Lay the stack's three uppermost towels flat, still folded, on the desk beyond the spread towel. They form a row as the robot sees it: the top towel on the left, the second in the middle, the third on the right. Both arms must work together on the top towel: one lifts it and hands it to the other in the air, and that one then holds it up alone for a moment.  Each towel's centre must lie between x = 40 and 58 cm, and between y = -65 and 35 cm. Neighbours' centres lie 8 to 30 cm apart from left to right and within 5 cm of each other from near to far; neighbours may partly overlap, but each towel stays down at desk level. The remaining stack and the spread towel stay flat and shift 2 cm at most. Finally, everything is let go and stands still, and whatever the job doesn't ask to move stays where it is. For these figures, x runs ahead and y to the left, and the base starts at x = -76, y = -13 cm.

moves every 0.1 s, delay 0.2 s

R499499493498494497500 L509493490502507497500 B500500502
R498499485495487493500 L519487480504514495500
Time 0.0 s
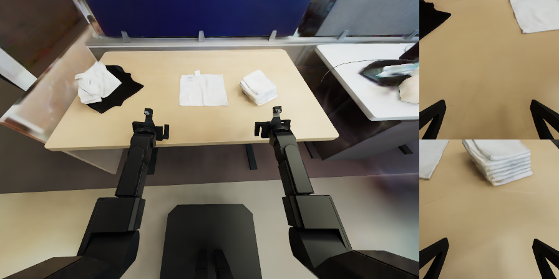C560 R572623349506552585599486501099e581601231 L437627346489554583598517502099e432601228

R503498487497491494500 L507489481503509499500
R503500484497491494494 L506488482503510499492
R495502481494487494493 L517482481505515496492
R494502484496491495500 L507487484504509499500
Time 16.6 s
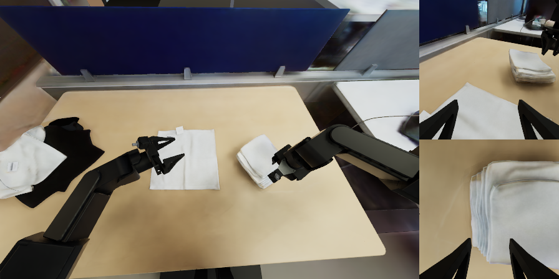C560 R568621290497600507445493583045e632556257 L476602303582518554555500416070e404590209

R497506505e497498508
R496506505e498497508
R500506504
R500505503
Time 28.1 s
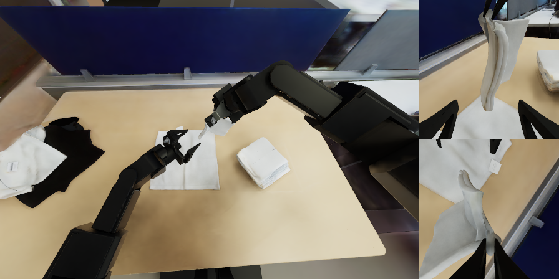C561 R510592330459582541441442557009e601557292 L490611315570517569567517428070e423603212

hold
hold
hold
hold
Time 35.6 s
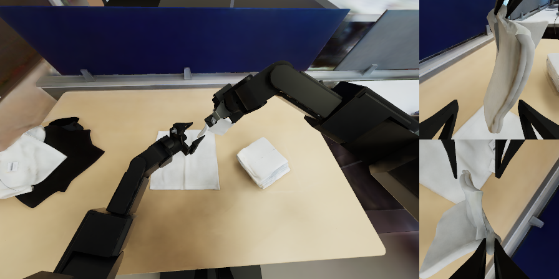C561 R510592330459582541441442557009e601557292 L494612324570517569567517428070e427605222

L507502504
L506502504
L504502501500499500485
L503502499500499500485
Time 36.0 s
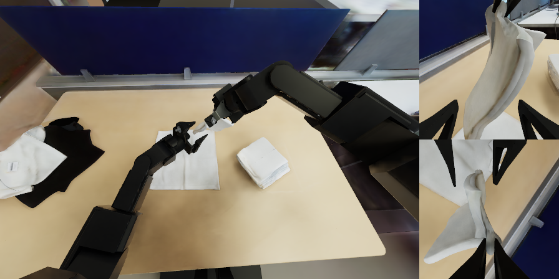C561 R510592330459582541441442557009e601557292 L497612326570517569567517428070e429606224

L503502497499500500460
L502502497499501500460
L501501497500501500460
L500502497500500500481
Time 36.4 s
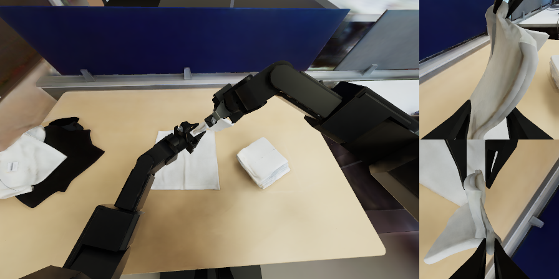C561 R510592330459582541441442557009e601557292 L498612327569517570568517429030e430606224

L498502499499499500492
L499502498499500500492
L499501498500500500492
L499502498
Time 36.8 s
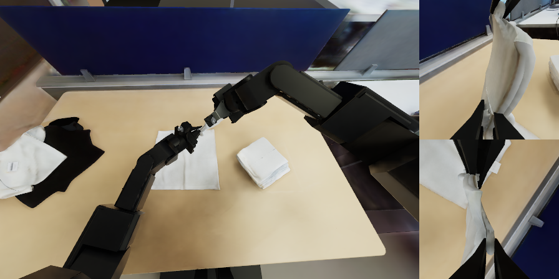C561 R510592330459581541442442557009e601557292 L498612326570517570568517429009e430606224

L499502498
L499502499
hold
hold
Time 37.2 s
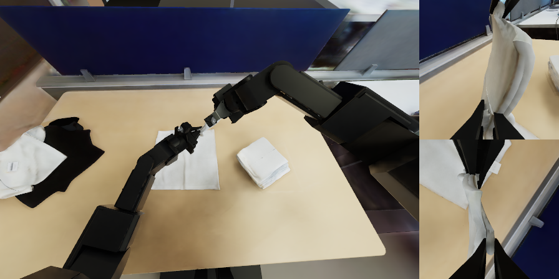C561 R510592330459581541442442557009e601558292 L498612326570516570568517428009e430606224

R500500500500500500517
R500500500500500500517
R500499500500500500514
L500498501
L500498501
L500498501
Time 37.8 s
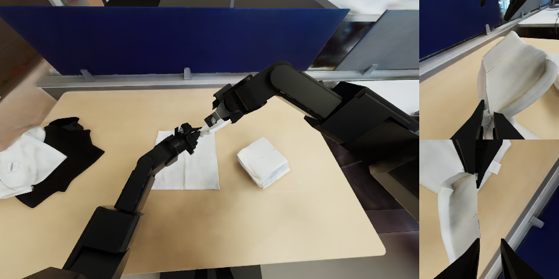C561 R510592330459582541442442557024e601558292 L498613325570517570568517428009e430606223

L500498501
R503492497500500500516 L500498501
R506485495500500500516 L500498501
R513480492499500499509
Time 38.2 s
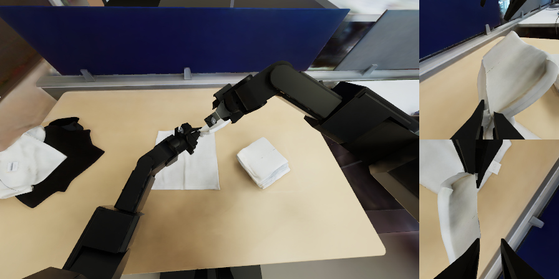C561 R510592329459582540442443557028e602557292 L498613325570517570568517428009e430606223

R524476492498502497500
R530490499498504494500
R529509499495504493500
R525520495492503493500
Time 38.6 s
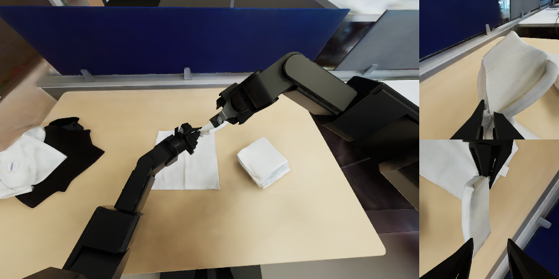C561 R516588325462585536441448562040e605554291 L498613325570517570568517428009e430606223

R528523497492505492500
R531525496491506491500
R530525497491505491500
R529524497491505492500 L500500502
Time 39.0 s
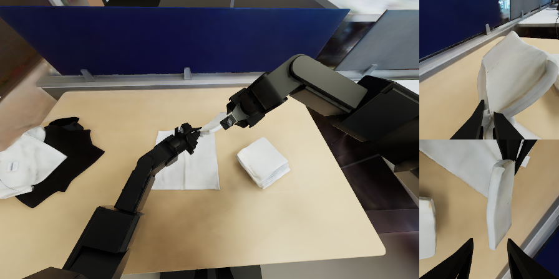C561 R526594322472592528439460569040e610551289 L498613325570517570568517428009e430606223

R530525497491505491500 L500499504
R530524497491505491500 L499498505
R529525497491506491500 L497497512501499505492
R530526496490506491500 L496496519502498510492
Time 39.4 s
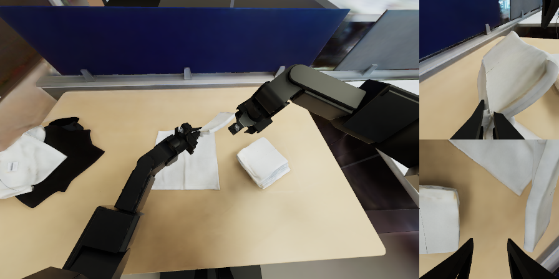C561 R536603320484597517440476576040e612550288 L498613326569517570568517428009e430606224

R527523497491505492500 L497493520503499509492
R523525500495504494500 L498492525503499512492
R519530499496503496500 L496496531503498517492
R512523496496503498500e501504498 L498493523503499510492
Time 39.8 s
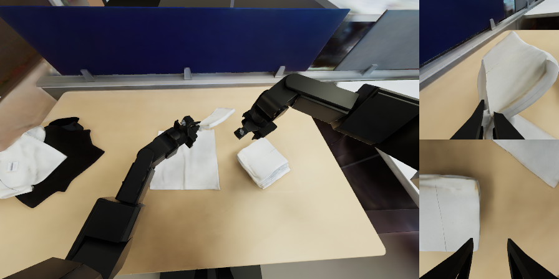C561 R545613318494600507442491581040e613550287 L497612332565524572567527430009e430606230

R505522498e498506499 L496493523502499510492
R506524504 L494499527501498516492
R502517502 L496495523502499511492
R500509497 L496492525503499511492
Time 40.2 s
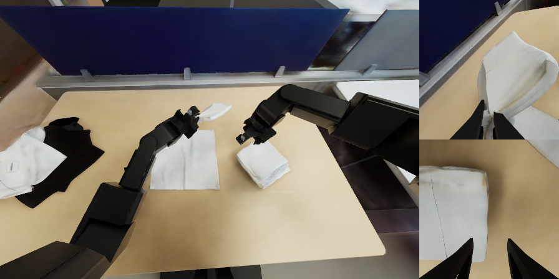C561 R549622318497600504444495582040e613552286 L495611343557535575562541433009e430604240

R496499501 L494501528502498516492
R496498503 L493499537503498518492
R497498503e499492505 L492496539504497519492
R497498503e499491505 L494502536503497518492
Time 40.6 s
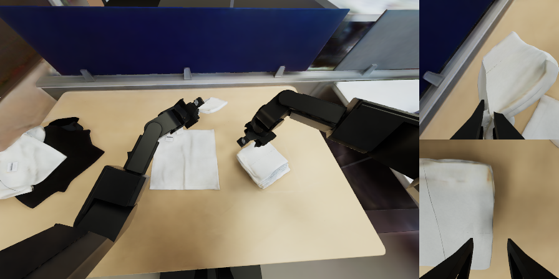C561 R551626317499600503444497583040e613554285 L493609354547542578554555437009e430600251

R502497503 L496507535502498518492
R500498502 L496508536501498518492
L499507536502497517492
L503505521501499509492
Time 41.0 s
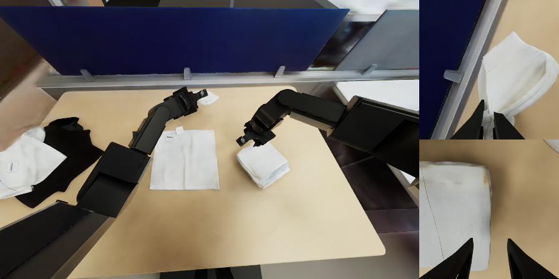C561 R550626317498600503445496583040e613553286 L488610369530549582539572442009e431594265

L504509520499499509492
L498510528501498515492
L502504523501499511492
L502503523501499510492
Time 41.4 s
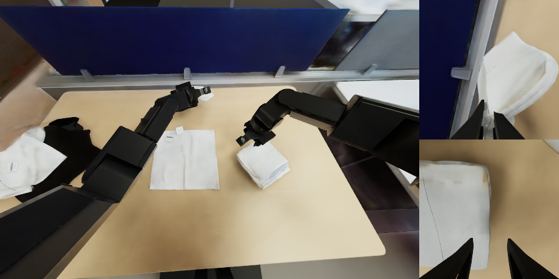C561 R550626318498600503445496583040e613553287 L485612380517552584526580446009e434588275

Re500493503 L499509528502498515492
Re500493503 L501508520500499510492
R503499501 L503507513500499510492
L499512512501498514492
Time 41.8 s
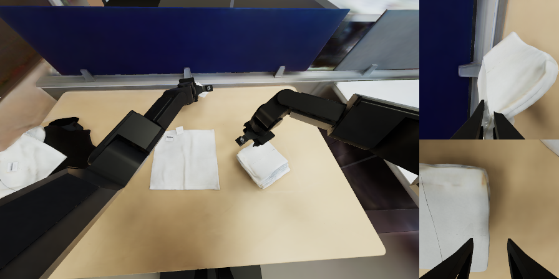C561 R550626318497600503445496584040e612552287 L484614390505551586513585449009e439582284

L503519496496499509492
L506519479494500502492
L505519469495501499492
L502524465494501499492
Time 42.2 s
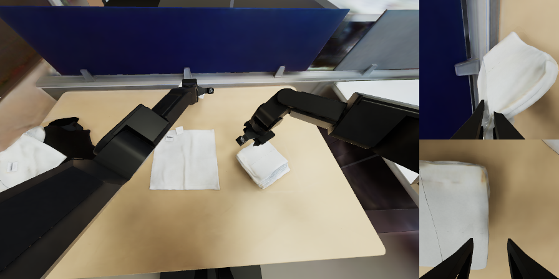C561 R550626318498600503445496583040e612551288 L483618392495553585503585447009e442579287

L496517474496500500492
L498515477497501500492
L501518475496501499492
L499517479496500499492
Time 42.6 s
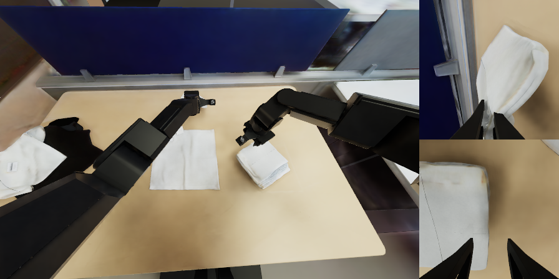C561 R550626318498600503445496583040e612551288 L485626380496559581502581441009e440586281

L498521479496500500492
L498522477495500500492
L498518481496500500492
L497519482497500500508
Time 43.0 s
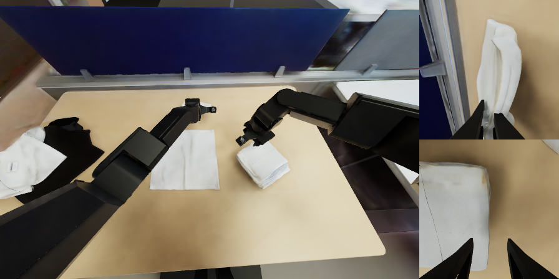C561 R550626318498600503445496583040e612551288 L486633372497563578503578437009e439589276

L497518483497500500500
L496517483498500500514
L496515485498500500513
L496510484499500501518
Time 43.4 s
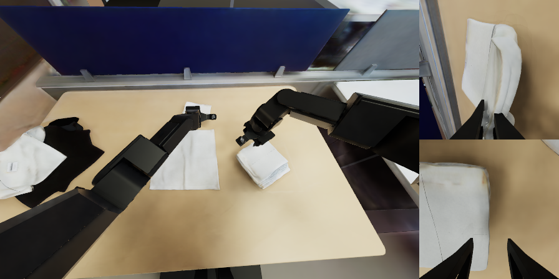C561 R550626318498600503445496583040e612551288 L486639366498566575503575434011e439592272

Re500495503 L498508482500500500512
Re500495503 L496505471500500500506
R501498501 L491502463
L483491469
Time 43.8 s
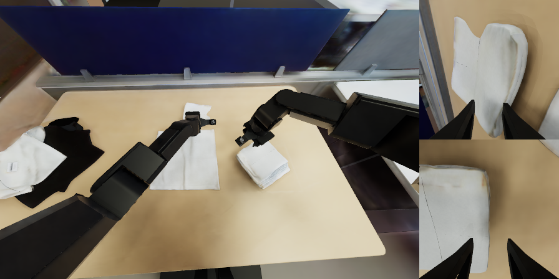C561 R549626317497600503445496583040e612551288 L485642360497567574504574433031e437595267

L475483478
L470476485
L478483491
L480486488
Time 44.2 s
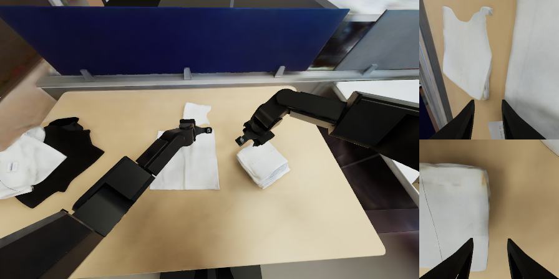C561 R549626318498600503445496583040e612550288 L479640348497568573502573432032e428597257

L477484484
L468480482
L475486489
L480486488
